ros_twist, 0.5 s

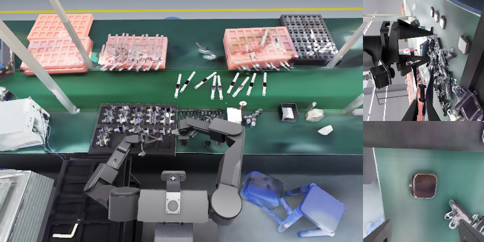R 458 -28 100, 2 0 -100, 100 4 2, 62. L 422 150 141, 17 -97 -18, -3 18 -98, 8. Camera -86 -47 1352, 47 3 -88, 2 -100 -2

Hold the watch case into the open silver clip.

right_twist: {linear: {x: -0.006, y: -0.002, z: -0.057}, angular: {x: -0.01, y: 0.02, z: -0.08}}
right_gripper: {position: 0.064}
left_twist: {linear: {x: -0.001, y: -0.003, z: 0.002}, angular: {x: 0.00, y: 0.00, z: -0.01}}
left_gripper: {position: 0.000}
